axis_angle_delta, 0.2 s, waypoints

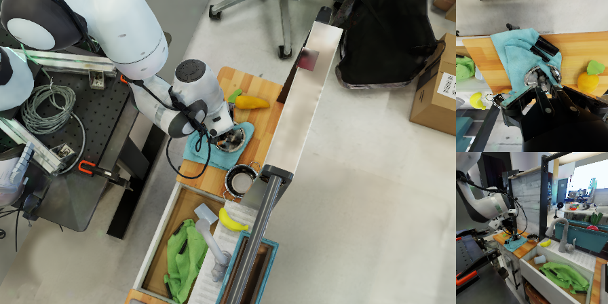R 573 134 36, 28 -4 -96, 1 100 -4, 17. Camera 704 -201 1215, -9 23 -97, 93 38 0

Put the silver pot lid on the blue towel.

position: 0.8 0.2 -0.1; rotation: 0.46 -0.85 -0.25 1.2; gripper: 0.0
